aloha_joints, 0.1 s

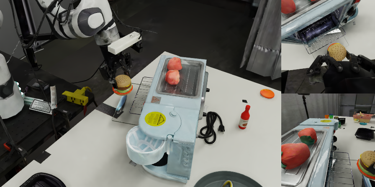R joints 33 2 7 -152 -55 161 -80, 350 290 149, 35 -4 -94, -15 -99 -1, 65. Camera 931 -453 860, -43 64 -63, 83 55 -1
[0.572, 0.030, 0.122, -2.652, -0.953, 2.808, -1.404, 0.73]

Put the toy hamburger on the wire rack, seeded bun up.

[0.554, 0.167, 0.138, -2.495, -0.906, 2.870, -1.747, 0.28]
